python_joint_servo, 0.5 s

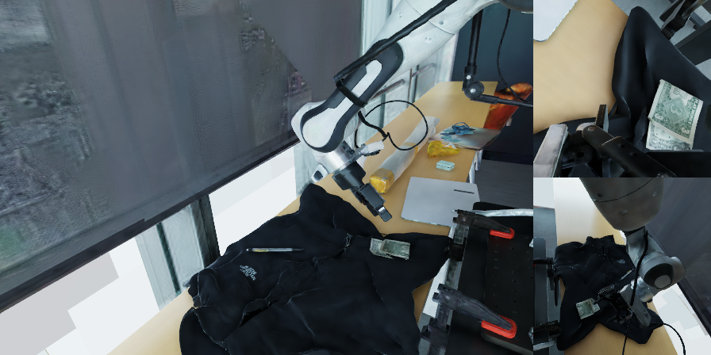R joints -8 60 1 -78 -8 98 -45, 518 -104 76, -66 -7 -75, -52 76 39, 89. Camera 328 571 511, 58 -70 -41, -79 -61 -9
arm.servo_j([-0.133, 1.044, 0.011, -1.363, -0.148, 1.709, -0.789])
arm.gripper.move(0.089)

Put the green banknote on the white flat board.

arm.servo_j([-0.072, 0.952, -0.016, -1.509, -0.078, 1.794, -0.473])
arm.gripper.move(0.088)
